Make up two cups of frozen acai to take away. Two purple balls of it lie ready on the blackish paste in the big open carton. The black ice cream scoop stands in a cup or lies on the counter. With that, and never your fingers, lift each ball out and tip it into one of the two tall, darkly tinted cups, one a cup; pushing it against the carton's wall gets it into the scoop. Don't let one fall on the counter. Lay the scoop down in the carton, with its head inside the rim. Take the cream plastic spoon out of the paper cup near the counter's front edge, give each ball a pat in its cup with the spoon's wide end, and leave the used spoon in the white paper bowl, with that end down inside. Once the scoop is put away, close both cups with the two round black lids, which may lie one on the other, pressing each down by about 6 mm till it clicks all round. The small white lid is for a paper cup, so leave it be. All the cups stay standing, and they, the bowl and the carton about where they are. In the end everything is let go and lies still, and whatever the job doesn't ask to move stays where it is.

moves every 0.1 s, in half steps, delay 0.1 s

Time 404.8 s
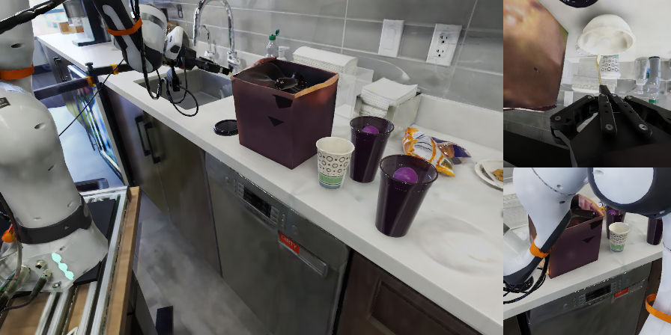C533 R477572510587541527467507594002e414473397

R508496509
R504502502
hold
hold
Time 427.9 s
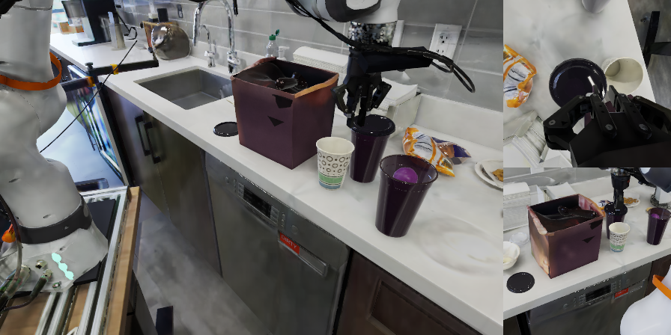C533 R557579411500600501402501479024e447483372

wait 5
R497486499
R497474499
R496464501
R497456502
R498462504
R499474506
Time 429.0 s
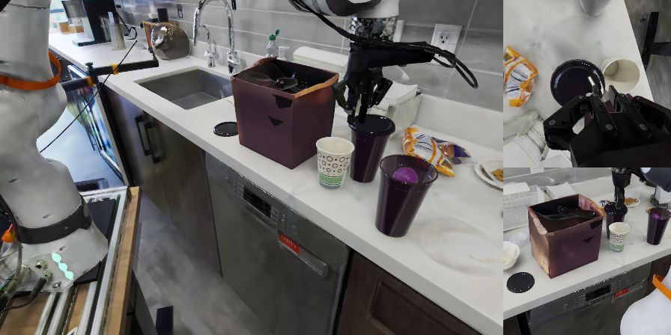C533 R557576411501600500402501479024e447482372

R499484506
R499490506
R499490506
R499490506
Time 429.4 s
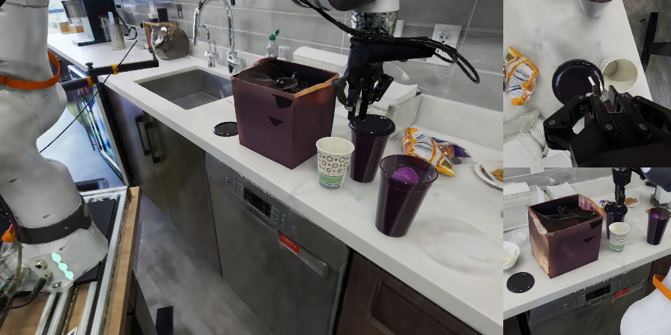C533 R557575410501600500402501480024e446481372

R499492506
R502494506
R501498504
hold
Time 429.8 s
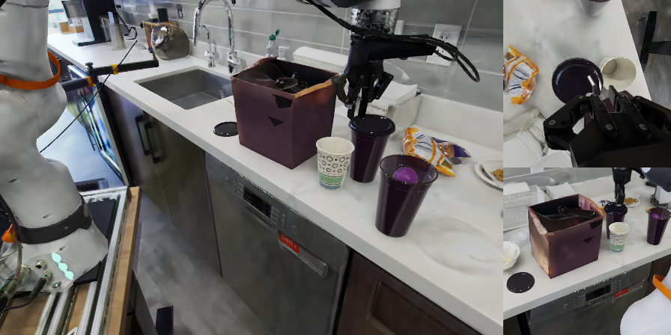C533 R556573411500600501402500479024e446481372

hold
hold
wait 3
R528502506
R552502509
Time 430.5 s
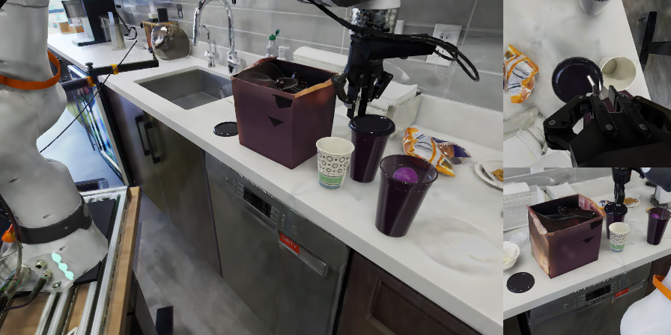C533 R557573411500600501402500479024e447482372

R552502509
R559504509
R557504510
R549502508
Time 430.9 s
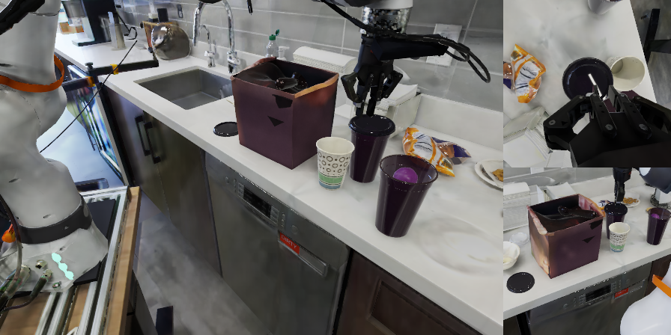C533 R562573412499600503402500479024e451486372

R537502504493498497500
R524502501493498497500
R515500497492498496500
R511500495491500497500
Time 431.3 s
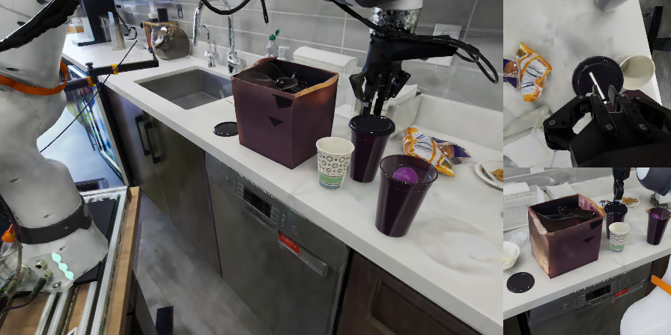C533 R566574414498600504402499479024e455490373

R508508494491500497500
R508516494491500497500
R507524496493500497500
R507526496495502496500
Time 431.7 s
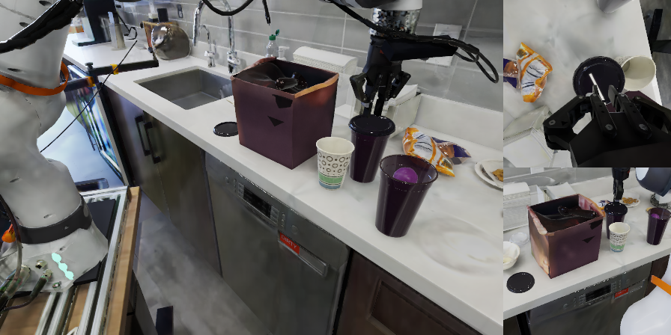C533 R567575414498600503402499478024e455490373

R508522494495502496500
R510520493495502496500
R511520495496502493500
R512518497496502493500
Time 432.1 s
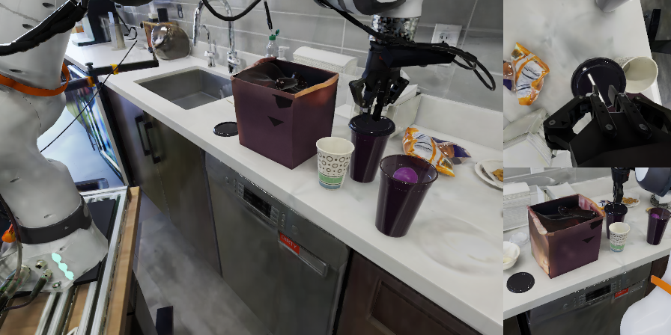C533 R566578413497600503402497478024e456491373

R511518498496502493500
R511522498496502493500
R511518498496502493500
R509516496496502493500
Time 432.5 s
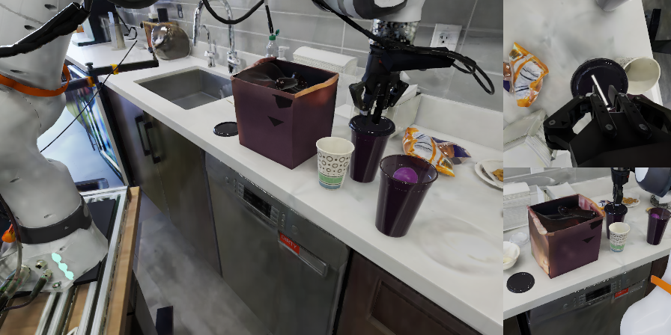C533 R566579414497600503402497478024e457492373

R509516496496502493500
R509516496496502493500
R509516496496502493500
R509516496496502493500
R507516496496502493500
R502516496
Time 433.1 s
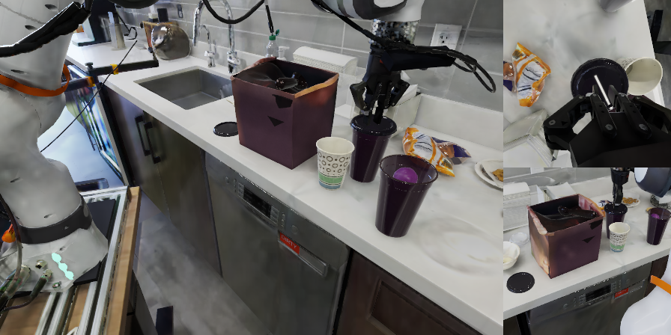C533 R567579414499600502403499478024e457492374

R499516496
R499516496
R499516496
R499516496
R499516496
R499516496
R499488496
R499460496
R491434501
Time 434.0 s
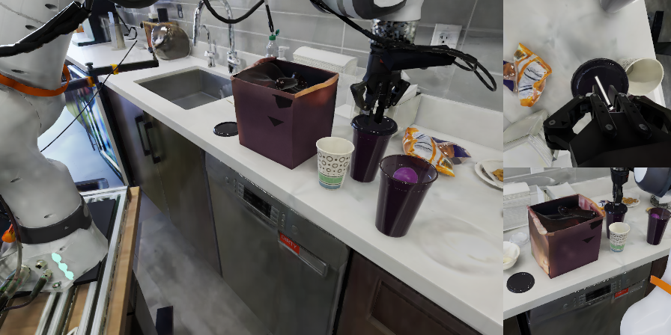C533 R568579414499600502403499478024e456491374

R483408507499506498500
R452388525498512501500
R422376542498518501500
R395374565499522503500
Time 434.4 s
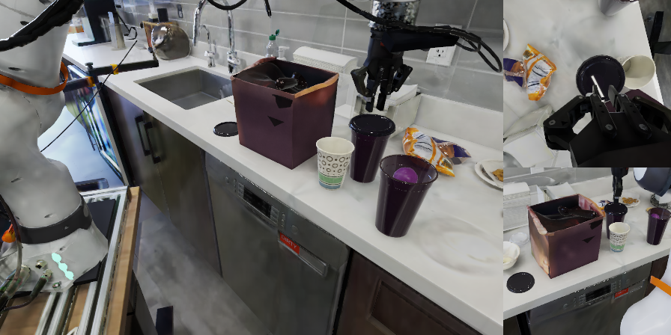C533 R567569415501600501402502480024e454489374

R372378578501524504500
R355392585501526504500
R347406585501526504500
R343422585499526506500
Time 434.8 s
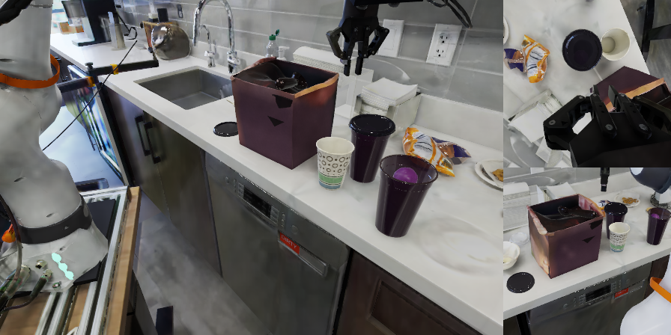C533 R554552429502600501401502490024e444481377

R340434588499526506500
R339446590501528504500
R340454592501528504500
R340464592499528503500
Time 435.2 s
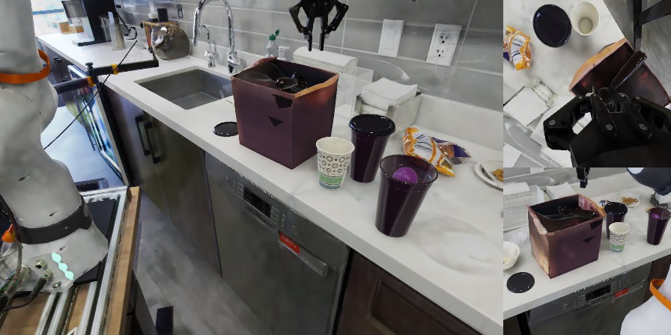C533 R531541447502600501400502503024e431474380

R342470591498528504500
R342482591498528504500
R343490593498528504500
R346506590501526504500
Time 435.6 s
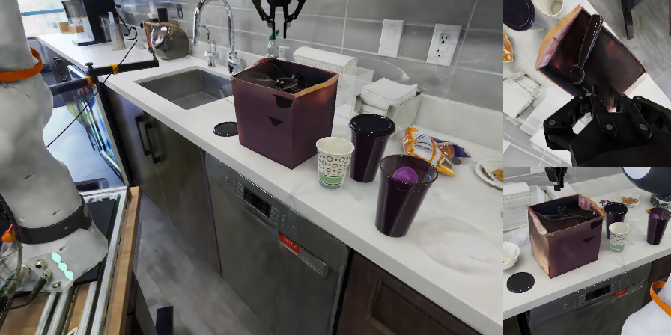C533 R513538463502600501401502514024e423471382

R349516591499526503500
R357540588499528503500
R366558587501528502500
R380586575502528499500
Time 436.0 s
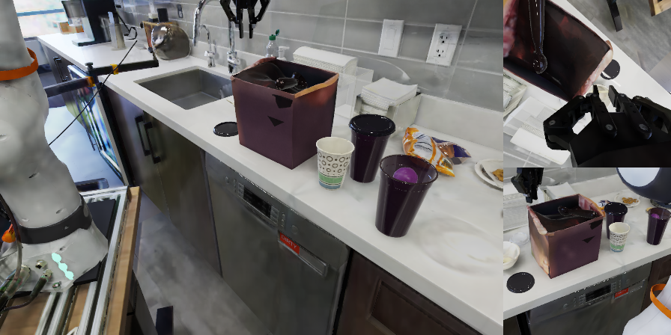C533 R491541479500600500403500525024e418470385

R391606568502528499500
R411628554500528500500
R425644545499528498500
R443656533499526498500
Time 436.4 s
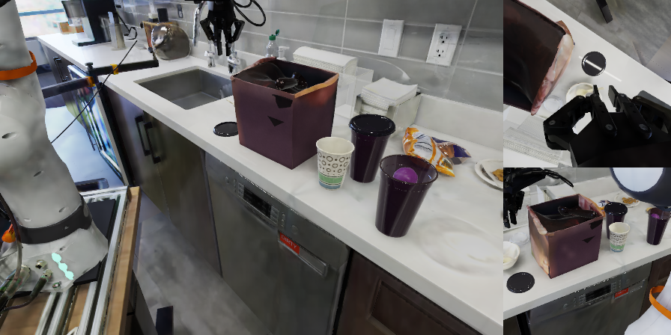C533 R475557491499600501407499537024e418470388

R451662528499526498500
R460650519501524497500
R467636515501522497500
R476606511501518497500
